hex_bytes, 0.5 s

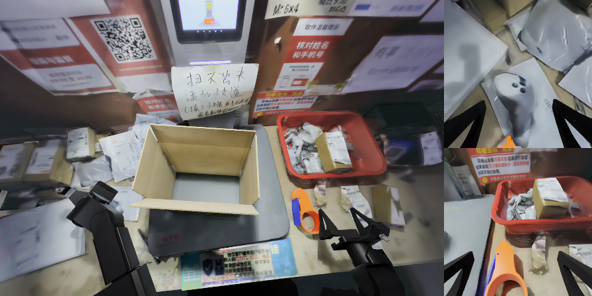R 361 542 61, -6 36 93, 100 4 5, 99. L -410 631 106, -50 82 28, 49 0 87, 80. Camera 714, 3 90 44, 100 -3 0

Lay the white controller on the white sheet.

8008008008008008000287167DBA0880C8177D033A
